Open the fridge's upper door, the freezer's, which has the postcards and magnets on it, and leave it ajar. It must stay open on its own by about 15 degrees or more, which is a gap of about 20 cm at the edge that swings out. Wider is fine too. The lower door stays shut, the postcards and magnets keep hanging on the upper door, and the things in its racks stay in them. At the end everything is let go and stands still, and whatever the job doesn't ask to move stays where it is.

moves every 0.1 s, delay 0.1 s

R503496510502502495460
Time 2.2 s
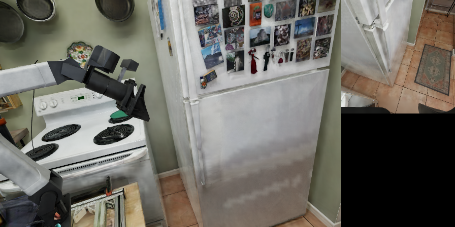C522 R469554385567563539550501413074

R505492521504505490460
R509487533506508484468
R512487537508511482490
R513491525506511486508
R519490523507513484500
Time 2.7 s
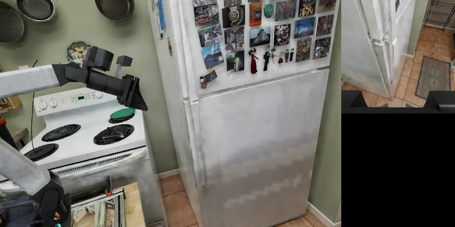C522 R469549397576550541548498412029

R523491526507514483500
R519498523505512487500
R521499526506512486500
R525496526507513483500
R521497521506511486500
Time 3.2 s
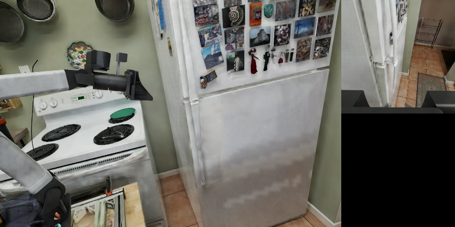C522 R476544407589530535537497407027

R523498522506511486500
R524496517505511485500
R525497517505510485500
R517501512502507489500
R515503508501505493500
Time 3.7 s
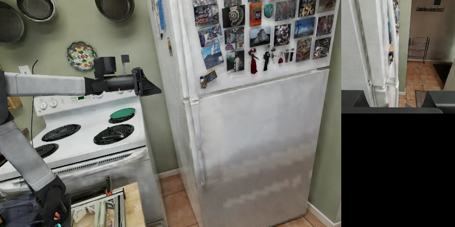C522 R484541416596510526526499403027

R514503505500503495500
R514506506499502497500
R514507506498502498500
R513505505
R513502504499502498500
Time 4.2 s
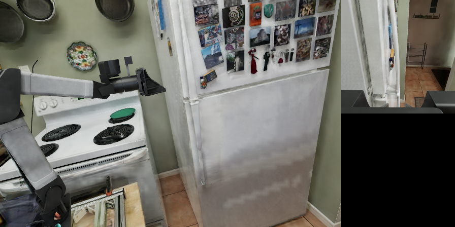C522 R488541419597504524524499403027

R514501502
R514503503
R512505502499502499500
R509506502
R506506501
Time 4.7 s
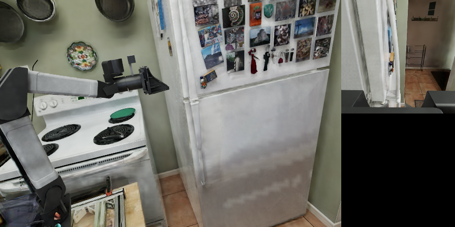C522 R491540420597501523523500403027

R505506500
R505507500
R505507500
R504507500
R503504499
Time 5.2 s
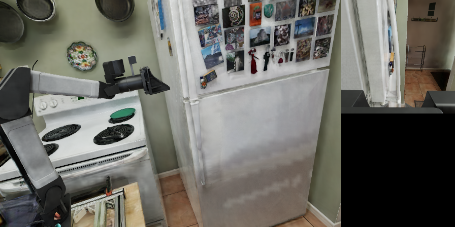C522 R492540421597501522522500403027

hold
hold
hold
hold
hold
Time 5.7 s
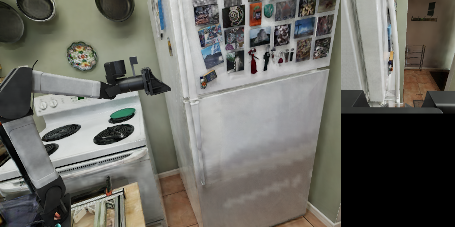C522 R493541421598501522522499402027

hold
R511502502
R521503504
R534504506
R540505509
R528504510
R525503511
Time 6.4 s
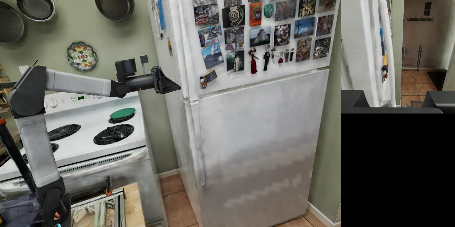C522 R504541421598501518518499402027

R524503512499497501500
R525502514499497501500
R523507510498497502500
R515511506497497503500
R511512504497497504500
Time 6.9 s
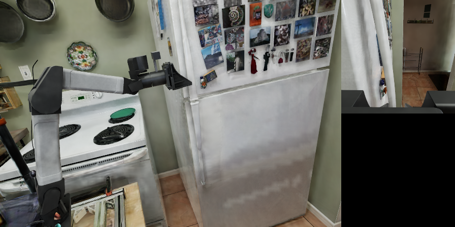C522 R515539424598498518518501402027

R507511499497497503500
R504510495497497503500
R504510486497496503500
R505511478497496503500
R508511466498495503500
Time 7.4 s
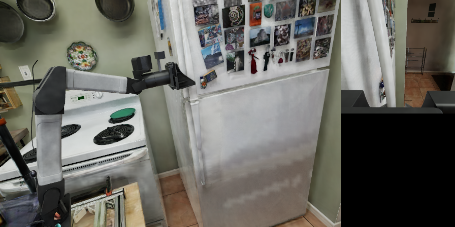C522 R518540424597499523523500403028

R510510454498496503500
R514510440497499504500
R518510427497502504500
R517510430496507505500
R515510436497511505500
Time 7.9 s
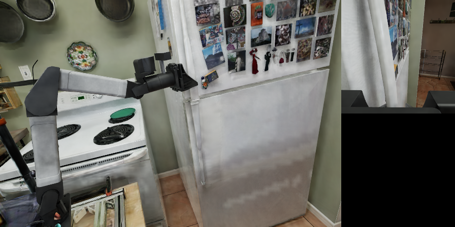C522 R520540420590498543543501410029

R518509435497511505500
R519509436498506504500
R513509448498503503500
R509508455498498503500
R505507467498492503500
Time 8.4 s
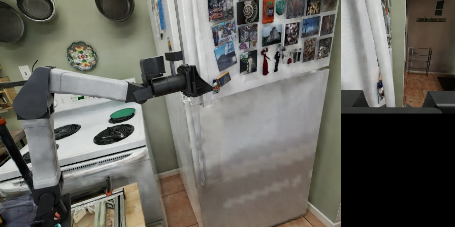C522 R530541395595500531531500405028

R500504483499488502500
R499504490499485502500
R503504489499484503500
R502503493500486503500
R508504486500487503500
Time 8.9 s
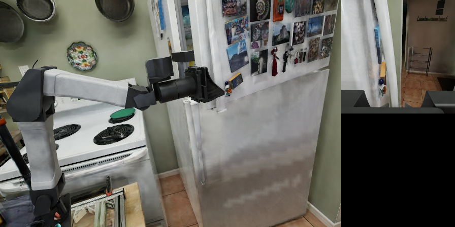C522 R535541382593500538538500407027

R512507480500489503500
R516507473500490503500
R518508468500493503500
R516508471500494503500
R512508477500494503500
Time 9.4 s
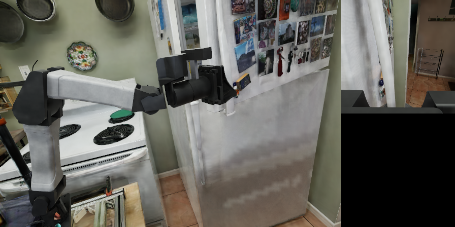C522 R541540372587500548548500413027

R508509487500493503500
R505509495500493504500
R502511501500493505500
R500512503500494505500
R499512504500495505500
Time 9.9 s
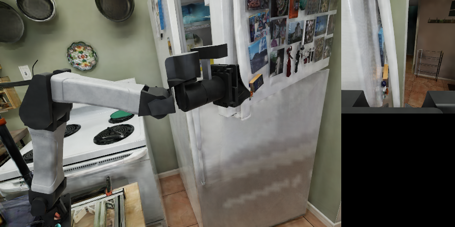C522 R546539364586499550550499414027

R498513504500496505500
R495512502500497504500
R491512499500497504500
R482512493500497504500
R474512488501498504500
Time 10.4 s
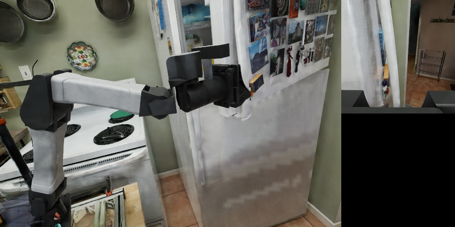C522 R546540364585499552552500415027

R468506487501498503500
R467492489
R470482494500497496500
R476482499500496496500
R479487501500496497500
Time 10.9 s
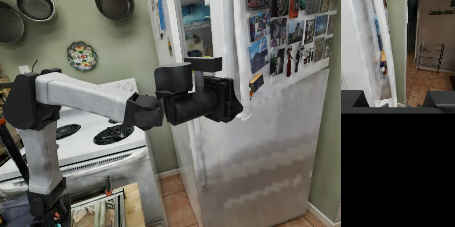C522 R537545357586504552551503414027

R482494501500497499500
R481499500
R482498500
R482496500
R482494500500497498500
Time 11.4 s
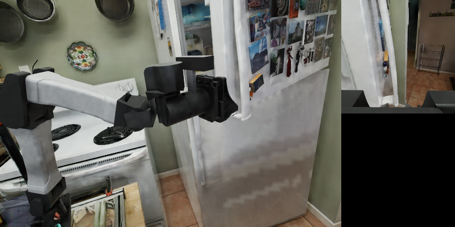C522 R534544355585503552552503415027

R484494501500497498500
R486494502500497498500
R489494504
R489495505
R490495505
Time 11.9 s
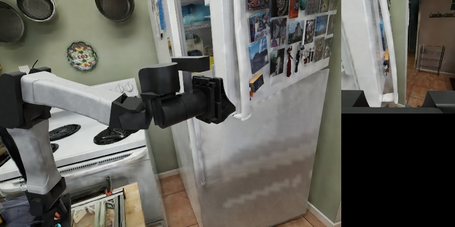C522 R532544354585503553553502415027

R490495505
R492494504
R495496503
R498499502
R500503501
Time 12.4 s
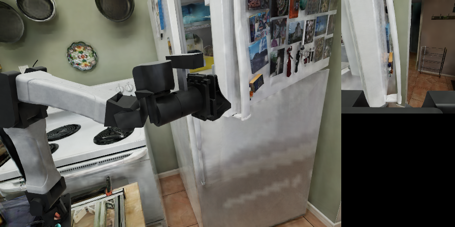C522 R529542355584501554554501416027

R500504500
R500504500
R501503500
hold
hold
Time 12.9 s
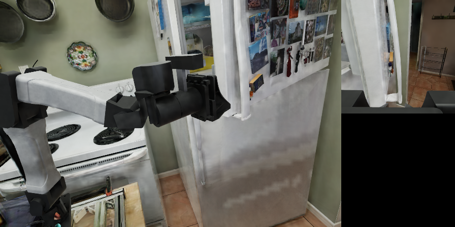C522 R529542355584501555555501416027

hold
hold
hold
hold
hold
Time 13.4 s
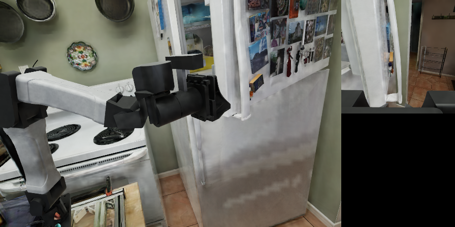C522 R529542355584501555555501416027

hold
hold
hold
hold
hold
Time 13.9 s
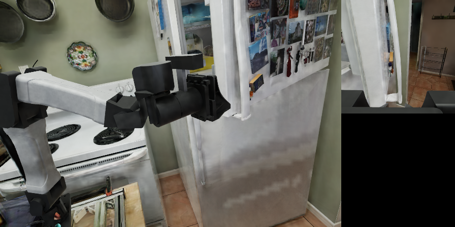C522 R529542355584501555555501416027

done
